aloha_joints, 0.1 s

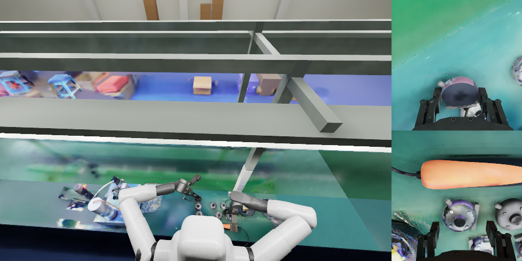R joints 107 56 -129 -127 -14 -19 63, 257 -202 36, -5 1 -100, 4 100 1, 65. L joints -86 42 107 -106 -137 38 35, 363 34 27, 5 -37 -93, -47 -83 31, 52. Camera -44 9 1203, 69 4 -72, 5 -100 -1
[-1.498, 0.726, 1.866, -1.846, -2.394, 0.661, 0.610, 0.71, 1.871, 0.978, -2.243, -2.215, -0.246, -0.327, 1.100, 0.90]

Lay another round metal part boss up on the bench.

[-1.480, 0.729, 1.843, -1.849, -2.392, 0.669, 0.626, 0.15, 1.901, 1.097, -2.237, -2.230, -0.267, -0.429, 1.026, 0.90]
